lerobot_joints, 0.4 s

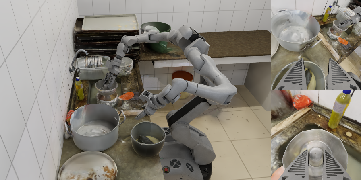R joints -9 -66 -41 -111 69 -63 6, 584 -202 95, 45 36 -82, 62 -78 0, 49. L joints 115 70 -81 -120 -63 67 -51, 371 355 242, 41 -50 -76, -54 -81 25, 81. Camera 517 1574 1254, -8 -82 -56, -100 10 0
{"right_j1.pos": -9.4, "right_j2.pos": -66.2, "right_j3.pos": -41.1, "right_j4.pos": -110.6, "right_j5.pos": 69.0, "right_j6.pos": -63.0, "right_j7.pos": 6.2, "right_grip.pos": 41, "left_j1.pos": 115.0, "left_j2.pos": 69.9, "left_j3.pos": -80.7, "left_j4.pos": -119.9, "left_j5.pos": -62.7, "left_j6.pos": 66.6, "left_j7.pos": -50.8, "left_grip.pos": 68}

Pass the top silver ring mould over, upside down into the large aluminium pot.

{"right_j1.pos": -10.7, "right_j2.pos": -67.7, "right_j3.pos": -38.2, "right_j4.pos": -110.2, "right_j5.pos": 73.6, "right_j6.pos": -61.4, "right_j7.pos": 6.7, "right_grip.pos": 12, "left_j1.pos": 115.4, "left_j2.pos": 79.5, "left_j3.pos": -79.9, "left_j4.pos": -108.7, "left_j5.pos": -77.9, "left_j6.pos": 67.0, "left_j7.pos": -46.0, "left_grip.pos": 64}
